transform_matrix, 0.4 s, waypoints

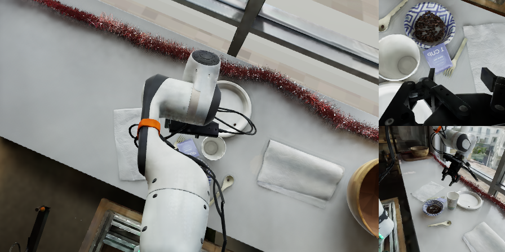R 466 77 149, -51 -4 -86, -28 95 12, 77. Camera 424 49 1065, 8 2 -100, 37 -93 1
matrix: -0.814 -0.280 -0.509 0.466 -0.303 0.952 -0.039 0.077 0.495 0.122 -0.860 0.149; gripper: 0.077

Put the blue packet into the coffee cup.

matrix: -0.431 -0.675 -0.599 0.476 -0.492 0.732 -0.471 0.098 0.757 0.092 -0.647 0.079; gripper: 0.078
